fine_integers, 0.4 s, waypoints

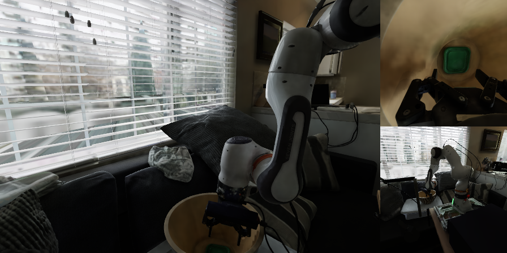R 489 248 -109, 10 6 -99, 89 44 12, 87. Camera 217 695 376, 66 -72 -20, -74 -67 -2
48873,24790,-10946,16272,26149,1619,8680

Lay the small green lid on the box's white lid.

49873,25375,-12862,16318,25922,1751,8680
